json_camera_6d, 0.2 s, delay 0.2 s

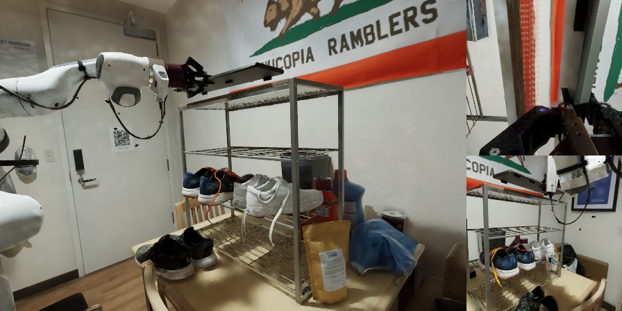R -82 -267 806, 84 -6 53, -2 -100 -8, 18. Camera 514, -6 -99 -12
{"arm": {"position": [-0.082, -0.267, 0.806], "rotation": [-0.535, -0.059, 0.843, -0.023, -0.996, -0.085], "gripper": 0.018}}

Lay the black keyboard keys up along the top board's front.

{"arm": {"position": [-0.069, -0.245, 0.788], "rotation": [-0.454, -0.070, 0.888, -0.041, -0.994, -0.100], "gripper": 0.000}}
